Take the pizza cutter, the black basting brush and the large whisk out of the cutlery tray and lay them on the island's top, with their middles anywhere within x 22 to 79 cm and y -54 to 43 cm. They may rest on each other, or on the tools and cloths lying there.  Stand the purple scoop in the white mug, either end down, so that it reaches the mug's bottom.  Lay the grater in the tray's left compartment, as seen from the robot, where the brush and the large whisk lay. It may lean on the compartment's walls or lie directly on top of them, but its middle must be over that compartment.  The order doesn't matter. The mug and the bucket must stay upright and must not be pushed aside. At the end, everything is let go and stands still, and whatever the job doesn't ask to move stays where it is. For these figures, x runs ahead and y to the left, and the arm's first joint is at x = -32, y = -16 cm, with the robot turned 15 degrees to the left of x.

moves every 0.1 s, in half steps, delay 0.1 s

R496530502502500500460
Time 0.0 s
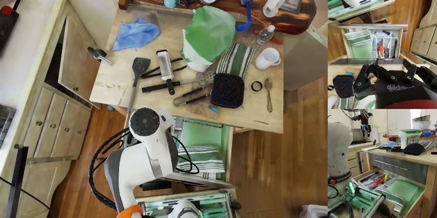C576 R485688266496600500402496519087e526596155

R492560504502502502460
R490574504502502502460
R486590506502502504469
R482594506504504504478
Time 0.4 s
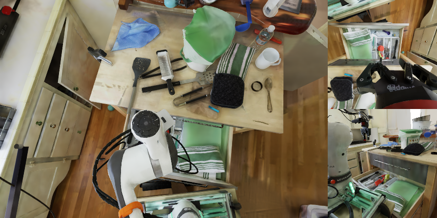C576 R485695267496600501402496519060e526596157

R480592508504504506488
R478596506504506506500
R476596505504506506500
R478594506504506506500
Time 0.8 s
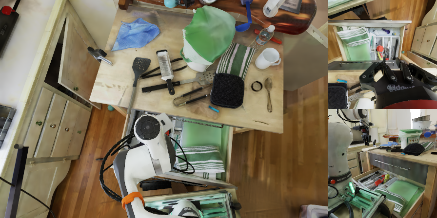C576 R484708267495600503402495520043e525596162

R476594505504506506500
R476596507504506506500
R478594508502506506500
R478596508502506506500
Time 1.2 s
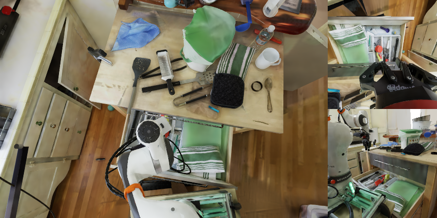C576 R482722268493600505402493521043e523596170

R478598508502506506500
R478596508504506504500
R478598508504506504500
R480600510504504504500
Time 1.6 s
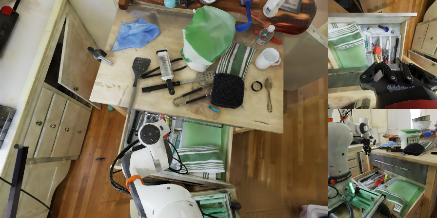C576 R480736268491599506403490523043e521597182

R482596510504504504500
R482600512504504504500
R482602512504504502500
R484598512504504502500
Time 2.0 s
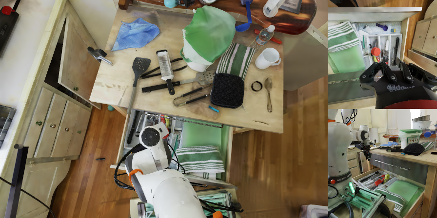C576 R478748269489599508404488524043e519600193

R484600514504504502500
R482602518504504504500
R480600520504504504500
R480602522504504504500
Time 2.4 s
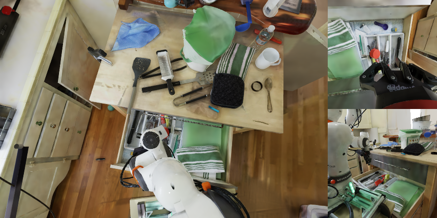C576 R476763268488599509404486526043e516608207

R479606524504504504500
R479602524504504502500
R481604524506504502500
R479606524506504502500
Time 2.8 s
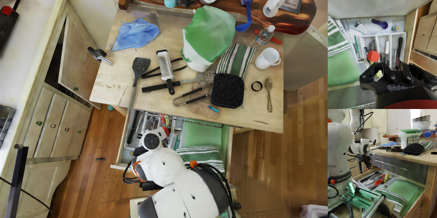C576 R475777269487599511405484527043e511617219

R482604522506504504500
R482604522506504504500
R483602524506504504500
R488576522506504502500
